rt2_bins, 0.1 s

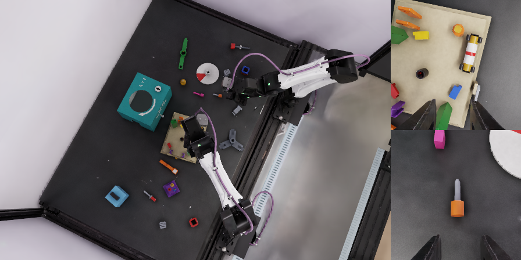R 250 -204 53, 59 10 -80, 18 -98 1, 28. L 289 48 143, 19 -28 -94, -93 -35 -8, 24. Camera 192 275 1369, 9 -20 -98, -90 -43 0

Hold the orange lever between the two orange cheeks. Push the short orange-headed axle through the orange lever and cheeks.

0 128 128 128 128 128 128 177 128 136 129 124 123 140 184
